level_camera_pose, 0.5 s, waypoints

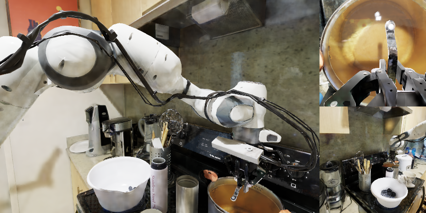R 274 338 513, 1 100 1, -61 0 79, 13. Camera 509, 0 13 99, 100 1 0
R568585378501600501439500579013

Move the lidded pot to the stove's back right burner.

R568586378500600500438500579053
